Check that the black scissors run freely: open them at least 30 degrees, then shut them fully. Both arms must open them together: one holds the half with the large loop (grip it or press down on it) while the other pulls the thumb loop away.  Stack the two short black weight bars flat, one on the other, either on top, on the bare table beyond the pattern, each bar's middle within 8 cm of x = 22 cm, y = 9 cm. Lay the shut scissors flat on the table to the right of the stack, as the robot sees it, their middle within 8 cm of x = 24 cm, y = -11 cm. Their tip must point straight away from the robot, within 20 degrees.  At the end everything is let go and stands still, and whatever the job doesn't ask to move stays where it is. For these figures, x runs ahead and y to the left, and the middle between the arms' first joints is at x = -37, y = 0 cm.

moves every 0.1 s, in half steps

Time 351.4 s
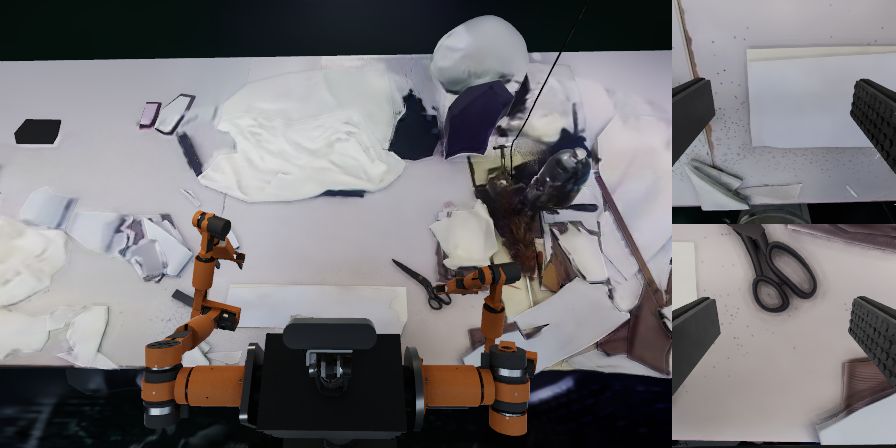C558 R595828378497597524600503499072e616810318 L400823402502600500600498496074e393797349

L488516501501486498500e497510487
L448562500505446496500e493536452
L394608488510404498500e492562410
L337632459511382505500e489572382
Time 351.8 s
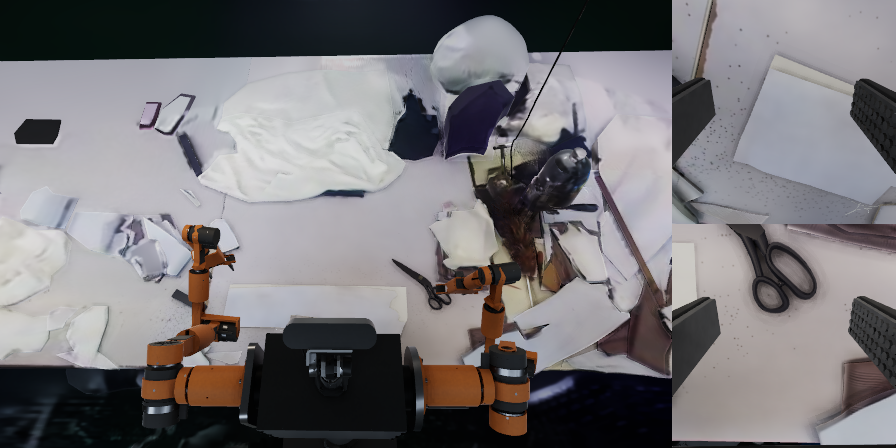C558 R595828378497597524600503499072e616810318 L385838401501600507589496546074e392805338

L303632424509382514500e489564373
L310604405508400520500e492548388
L371562423503438515500e495528426
L448526462499478506500e498510470
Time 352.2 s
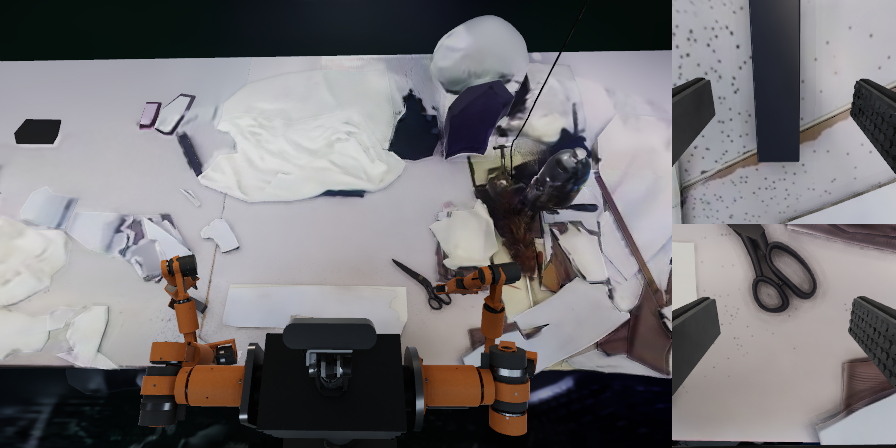C558 R595828378497597524600503499072e616810318 L354855386486599508547499588074e391814319

L487506491
L497504496
L497504496
L497504496
L496504498
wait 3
L495510502
L491522504
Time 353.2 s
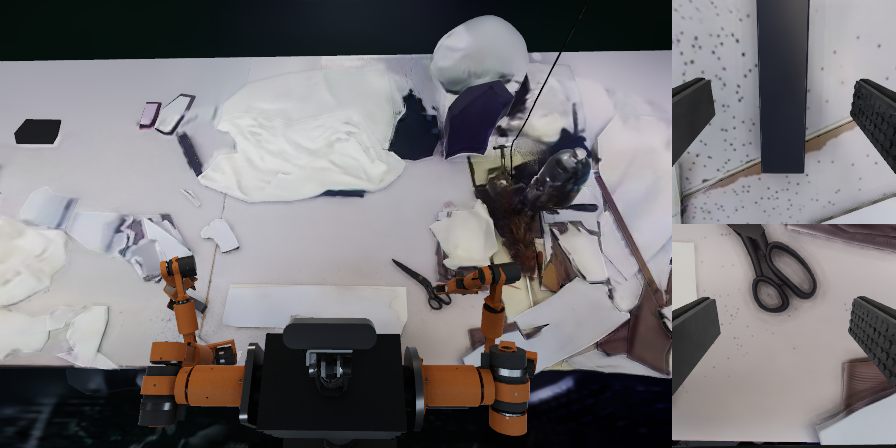C558 R595828378497597524600503499072e616810318 L352857386485598508545500589074e390814318

L491526504
L491524504500498500500
L495520502500498500491
L498518499500500500491
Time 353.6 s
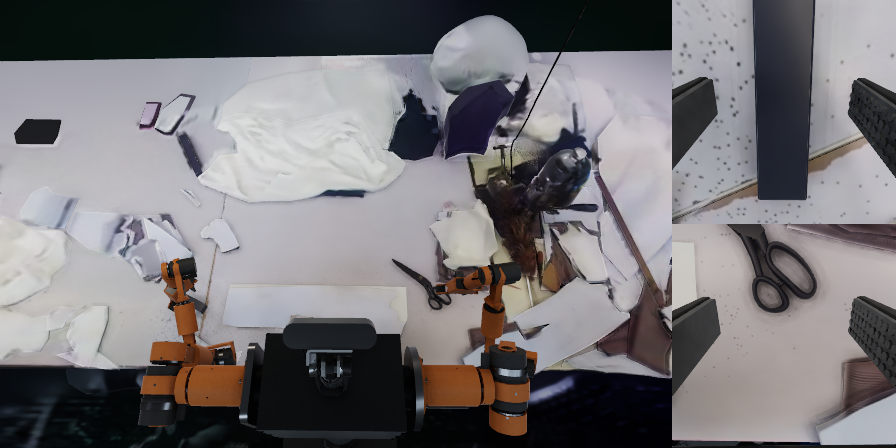C558 R595828378497597524600503499072e616810318 L350862386484598508545500589068e390814317

L500518500500500500485
L500516500500500500492e514502498
L501514498500500500495e513502500
L502512501
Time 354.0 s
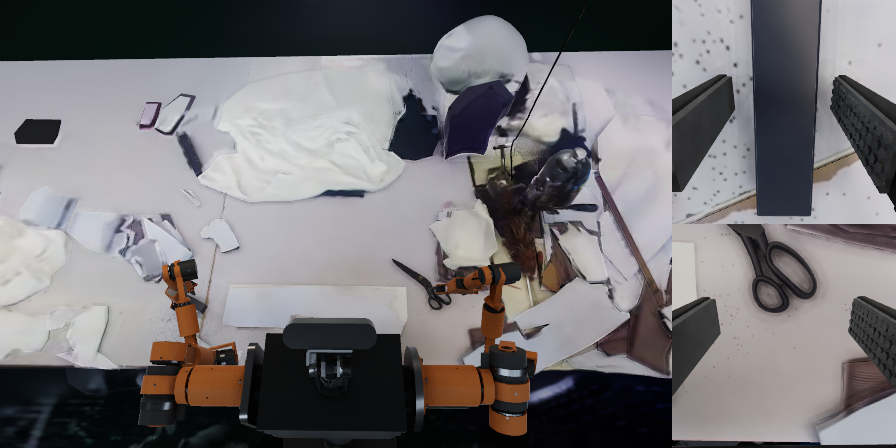C558 R595828378497597524600503499072e616810318 L350865386484598508545500589056e392815316

L502508501500500500460
L500502500500500500460
L500500500500500500460
L500500500500500500467
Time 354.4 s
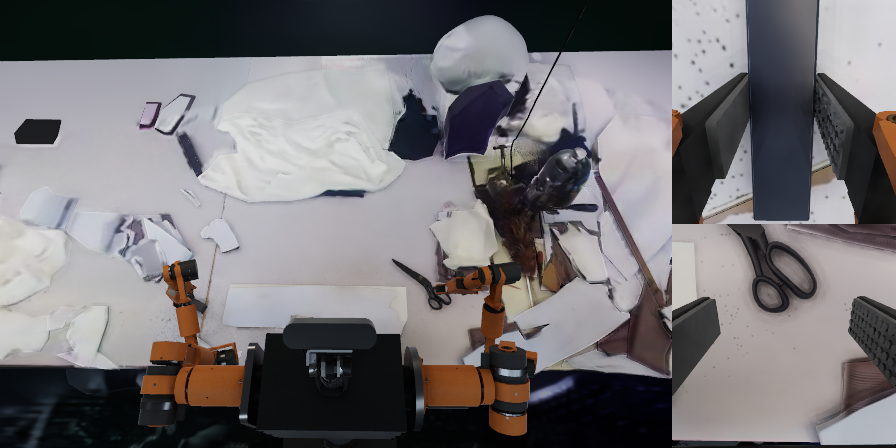C558 R595828378497597524600503499072e616810318 L350866387484598508545500589034e392815316

L500500500500500500467
L500500500500500500467
L500488500
L500476500
L500472500
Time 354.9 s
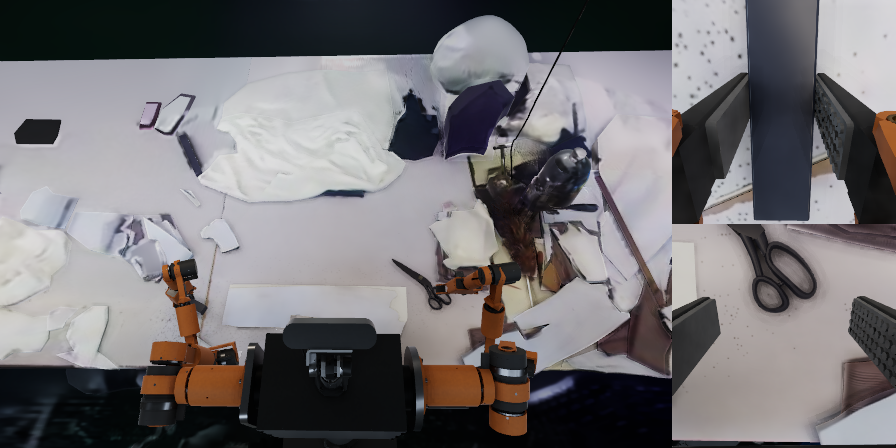C558 R595828378497597524600503499072e616810318 L351865385485599507545501589034e392815316

L499470502
L499472502
L499472502
L499470502
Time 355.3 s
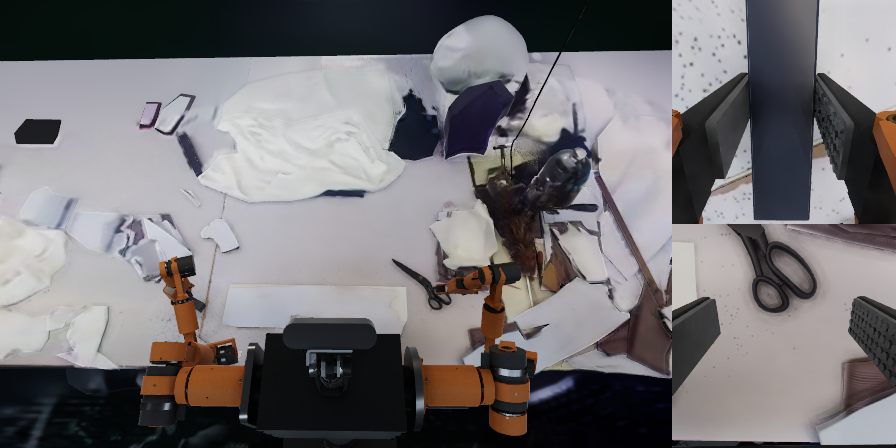C558 R595828378497597524600503499072e616810318 L351858385485599507545500589034e391814319

L497470501
L497474501e508494520
L499474502e510494521
L498470504
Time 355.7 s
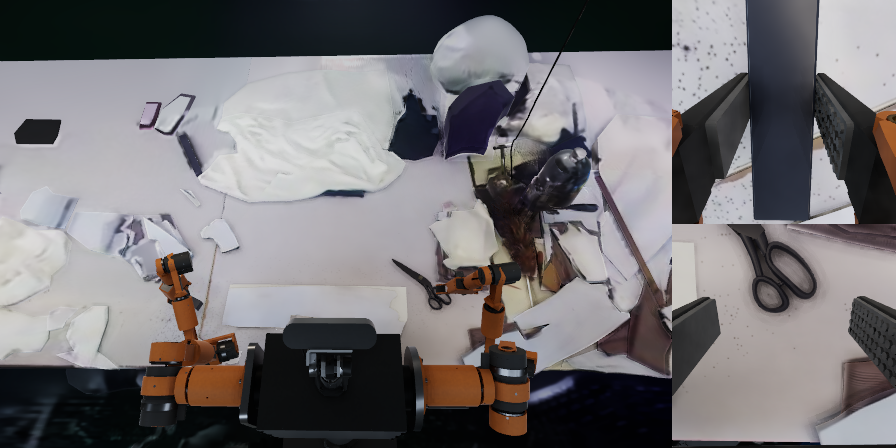C558 R595828378497597524600503499072e616810318 L350852385485599507545500589034e392813322

L499470502
L499470502
L499472502
L498472504
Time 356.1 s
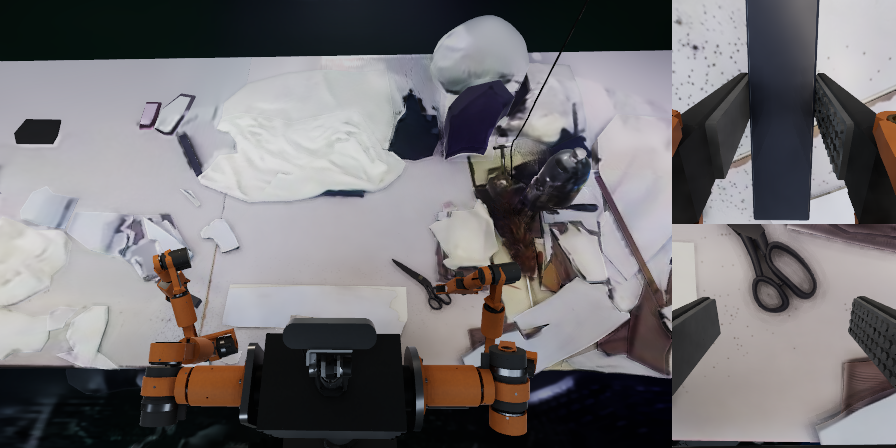C558 R595828378497597524600503499072e616810318 L351846385485599507545500589034e391811325

L499474502e507492522
L499486502e511494514
L497494501
L499498502
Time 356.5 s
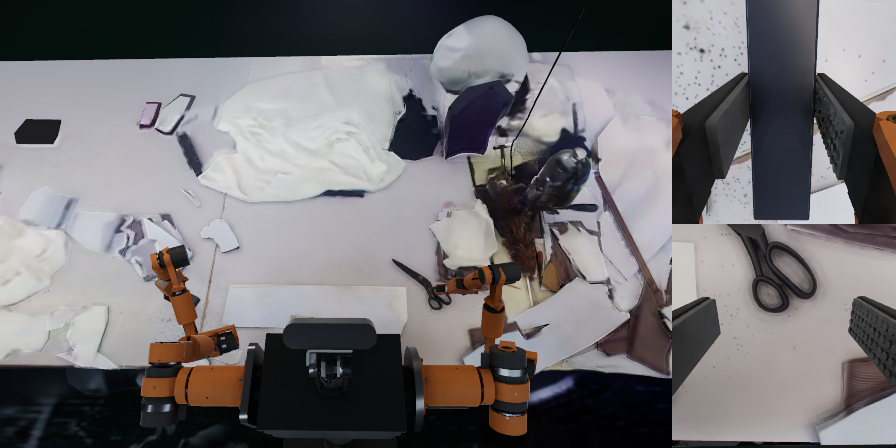C558 R595828378497597524600503499072e616810318 L350844385485599507545500589034e392810328

hold
hold
L509502514500504500490e502498505
L541512548499520497490e510494516
L586524591501542494490e521490529
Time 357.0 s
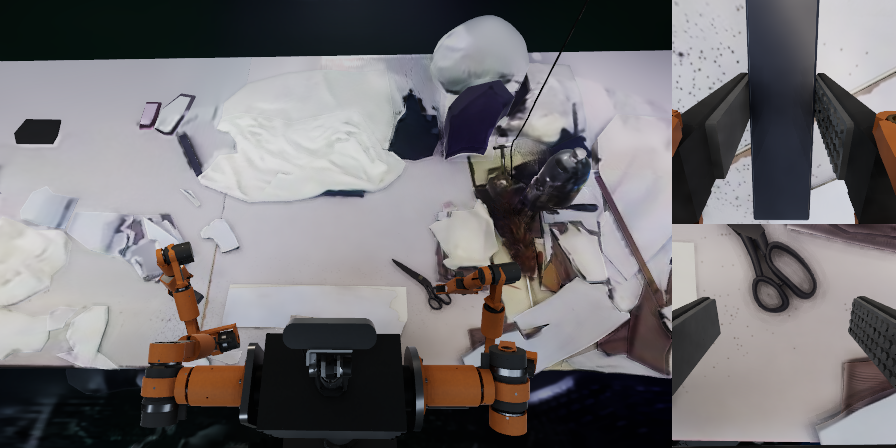C558 R595828378497597524600503499072e616810318 L353845390485599507550501587034e393810329

L632530624502558492490e533484541
L677534638502570492490e542478550
L714532639502580492490e547470558
L741530626504586493490e552464560
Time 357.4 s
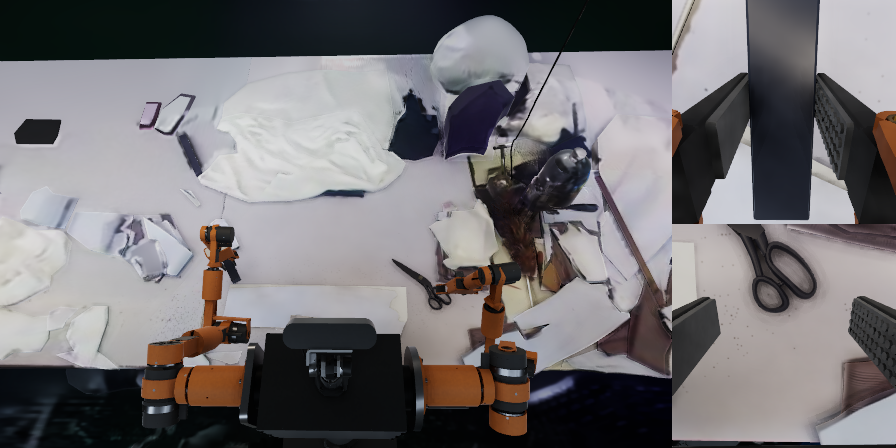C558 R595828378497597524600503499072e616810318 L396853421499599513591496542034e402804341

L757524600505586496490e557460560
L754520570505584498490e559454560
L734520543504578500490e558452554
L705518522504570505490e556450549
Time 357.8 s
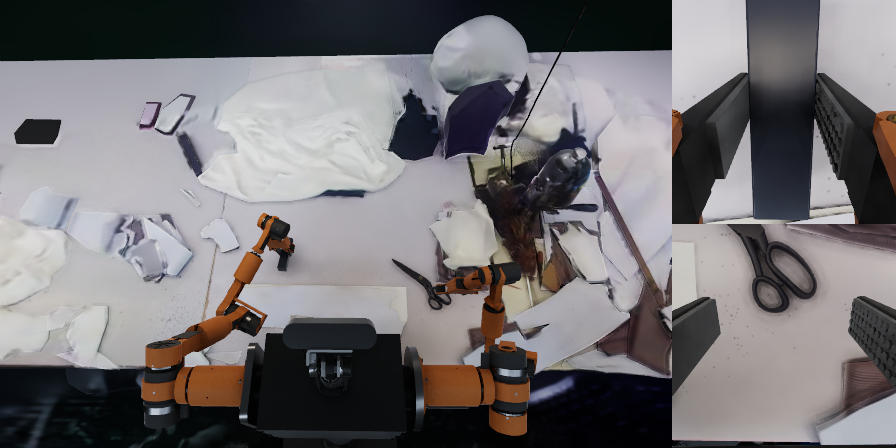C558 R595828378497597524600503499072e616810318 L448859434508599514598494481034e414795353

L667514507505560507490e551454540
L628512500505548507490e543460531
L586508499504534505490e532470521
L546504499503520504490e517484511
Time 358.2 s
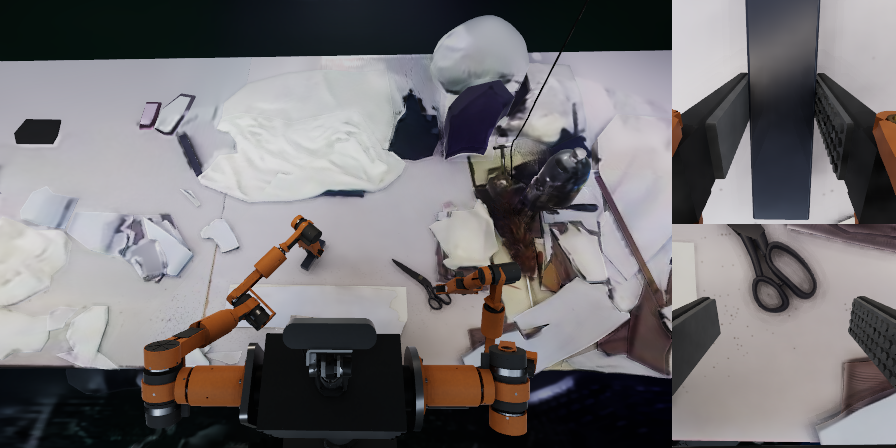C558 R595828378497597524600503499072e616810318 L472862434509599514587499452034e422788358

L516500499502506501490e507494504
L504498500
hold
hold
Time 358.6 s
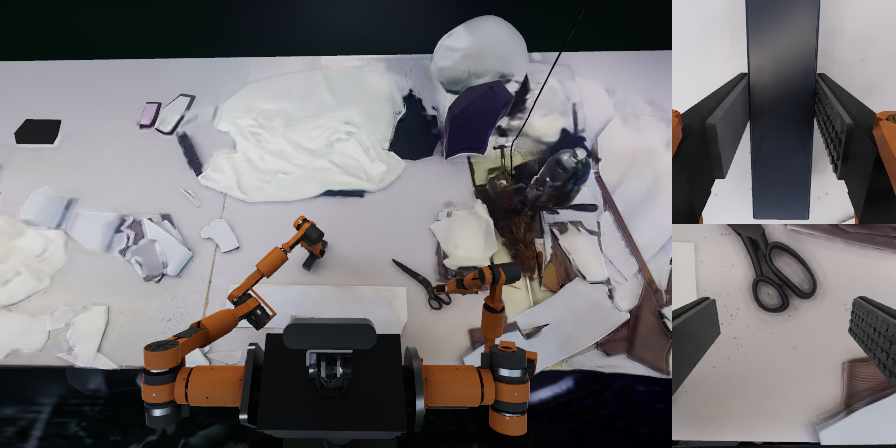C558 R595828378497597524600503499072e616810318 L474862434509599514586500449034e423787359

hold
L500512500
L500524500
L500518500
L502508501e484490514
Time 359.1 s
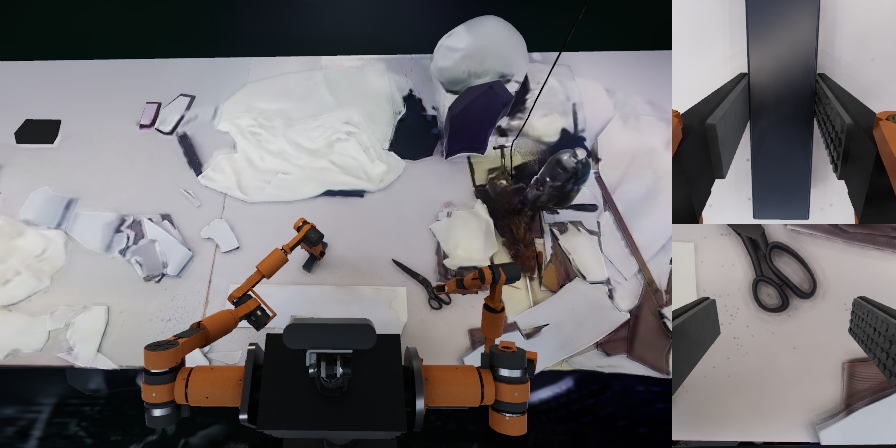C558 R595828378497597524600503499072e616810318 L473865434509599514586500449034e423787358

L502506501e480488517
L497506501
L497504501
L500502500500500500517
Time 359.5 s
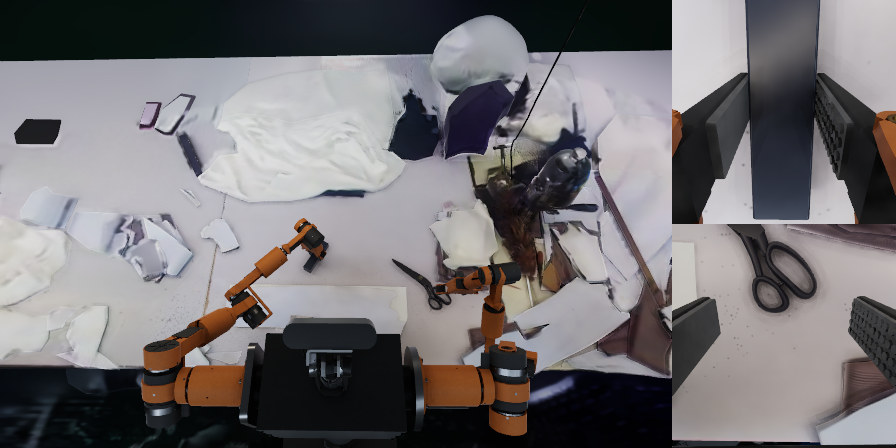C558 R595828378497597524600503499072e616810318 L474866434509599515586500449034e421786360

L500502500500500500517e494494508
L500502500500500500516e494494508
L498502499499500502506
hold
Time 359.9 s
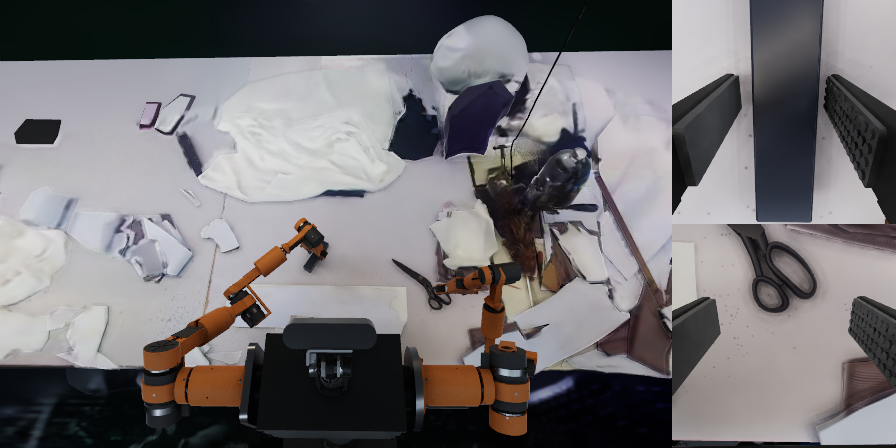C558 R595828378497597524600503499072e616810318 L474866435509598515586500449049e420785361

hold
hold
L500488500500500500507
L500476500500500500507
L500472500500500500506
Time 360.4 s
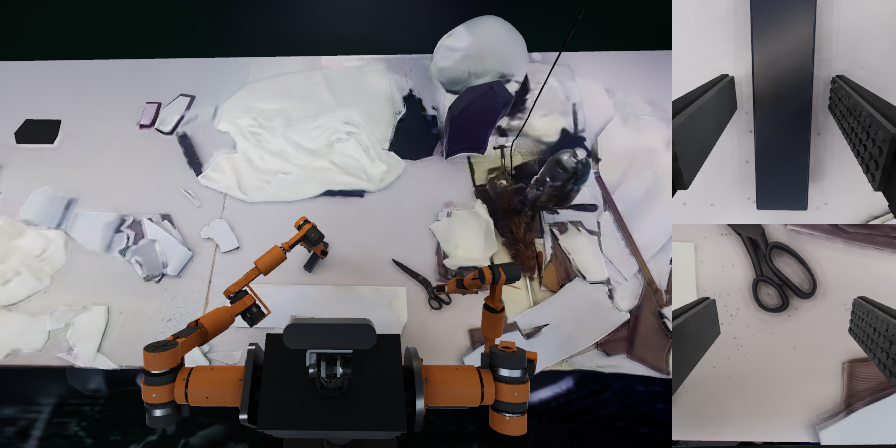C558 R595828378497597524600503499072e616810318 L475863435509598515586500449054e420785362

L498472499
L500472500e480484517
L500474500500500500469e478480520
L497474501500502500469
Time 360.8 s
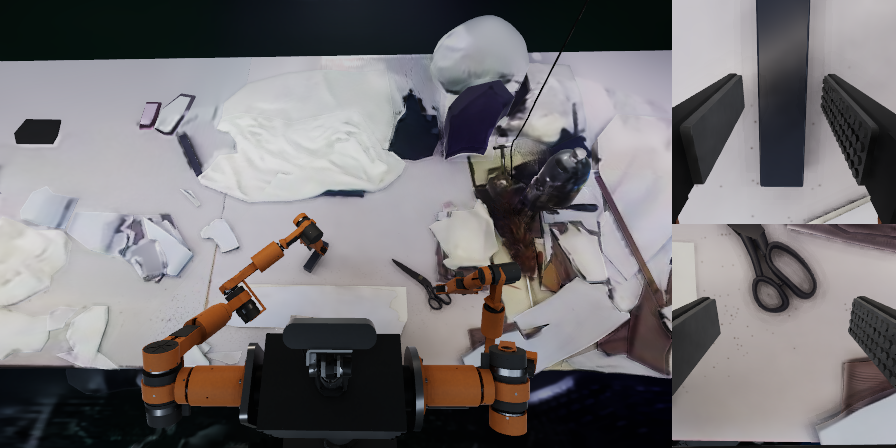C558 R595828378497597524600503499072e616810318 L475856435509598515586500449036e417782364

L499480502500500500478
L499492502
hold
hold
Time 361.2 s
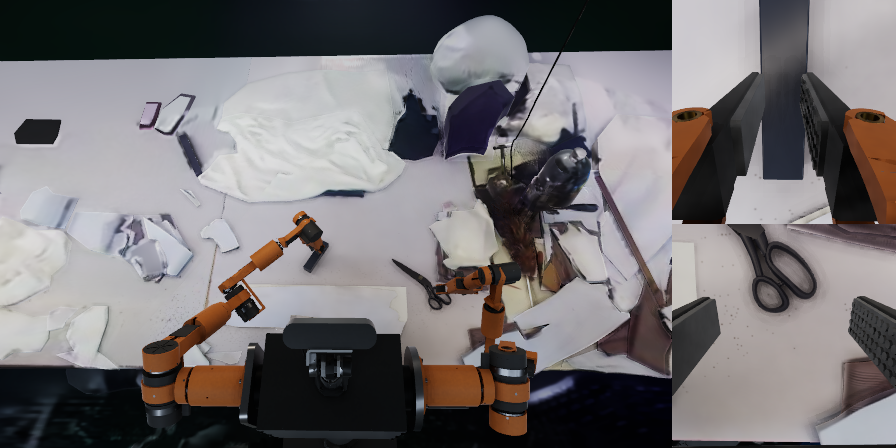C558 R595828378497597524600503499072e616810318 L475855435509598515586500449022e416782365

hold
R498502504498496499500e502498501
R493512514497482496500e507496508
R486522527496464494500e514492512
R482534536493450492500e519486519
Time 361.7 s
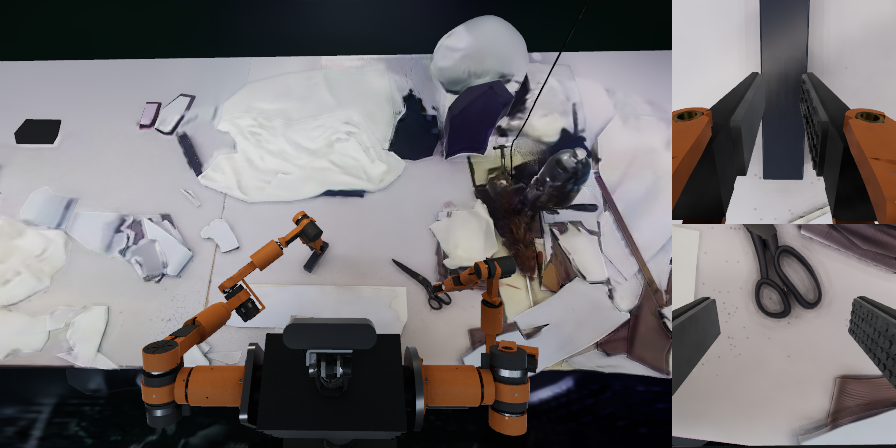C558 R593831381497598521599500514072e617809319 L475854435509598515586500449022e416782365

R482546540491442491500e524484523
R488556541489440490500e527480525
R496562538488440489500e529478526
R502566535489442490500e529476526
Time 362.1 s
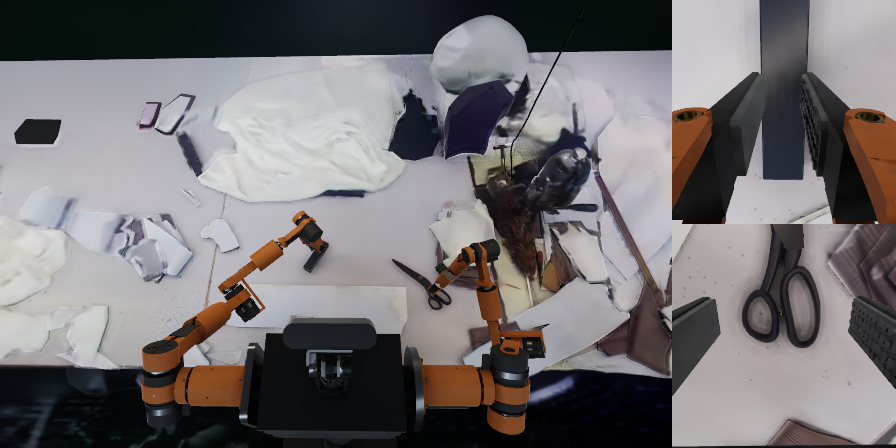C558 R590843389497599511581496558072e623805325 L475854435509598515586500449022e416782365

R512566529488446492500e531476523
R523564521488454494500e528478521
R527554518489464495500e523480516
R525542513493474496500e519484512
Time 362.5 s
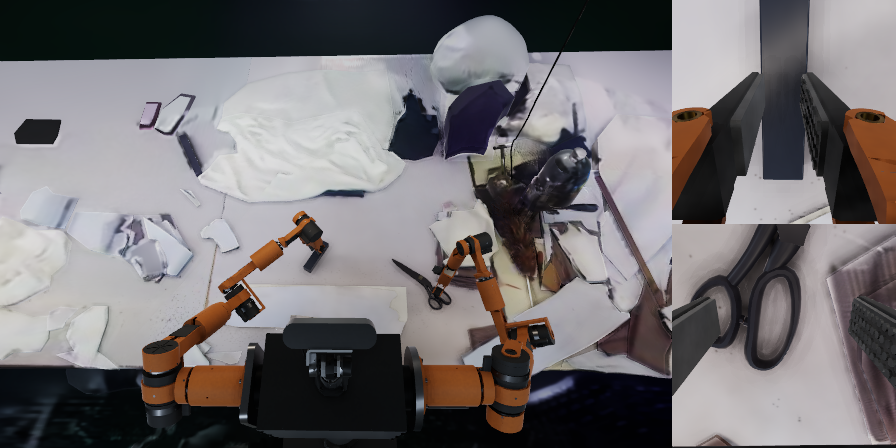C558 R594857394500600502555499584072e629800329 L475854435509598515586500449022e416782365

R516524508496486498500e511492505
R506508501e504496502
hold
hold
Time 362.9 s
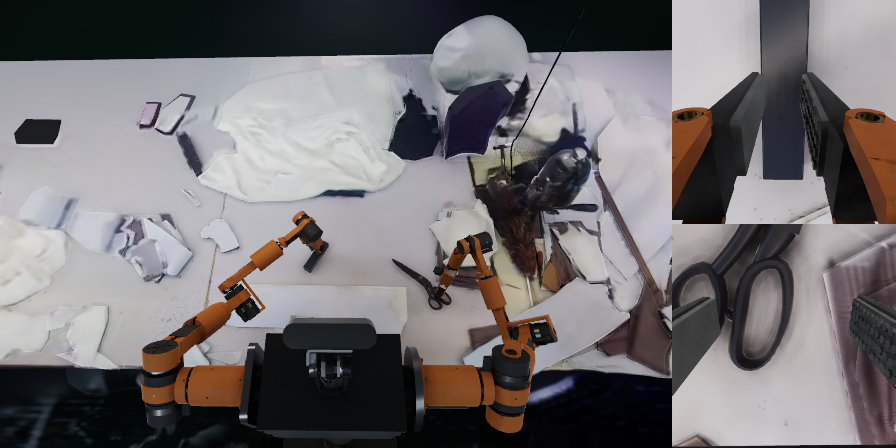C558 R596860395500600500549500587072e630799330 L475854435509598515586500449022e416782365

hold
hold
R500500500500500500460
R500500500500500500460
R500500500500500500460
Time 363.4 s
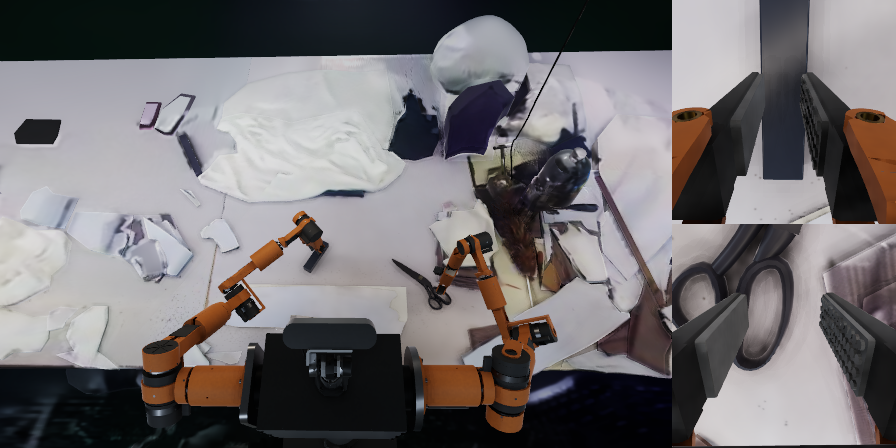C558 R596860395500600500549500587034e630799330 L475854435509598515586500449022e416782365

R500500500500500500479
hold
hold
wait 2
R499510502
